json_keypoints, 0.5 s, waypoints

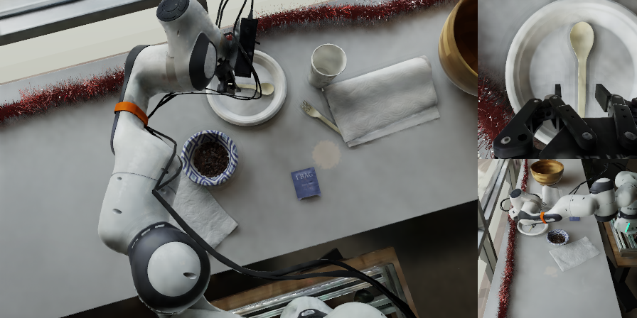R 660 -13 28, -12 -32 -94, -92 39 -2, 52. Camera 293 87 928, 17 -4 -98, -28 -96 -1
{"arm": {"points": [674.2, 25.6, 141.0, 692.6, -27.4, 29.0, 626.7, 0.9, 27.8]}}

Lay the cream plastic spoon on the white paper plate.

{"arm": {"points": [672.5, 29.9, 260.1, 705.1, -27.0, 146.3, 607.1, 16.2, 147.0]}}
